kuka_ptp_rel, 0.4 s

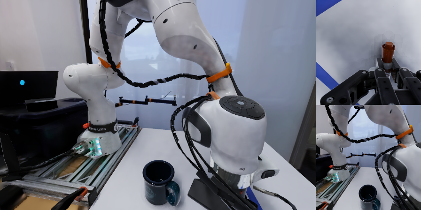R joints -22 28 -2 -130 34 157 -114, 483 -196 18, 10 18 -98, -86 51 0, 17. Camera 339 -498 414, -17 95 -28, 98 17 0

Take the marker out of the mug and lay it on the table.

PTP_REL {A1 0.01, A2 0.01, A3 0.07, A4 0.00, A5 -0.02, A6 0.02, A7 0.08}
GRIP(3.8)
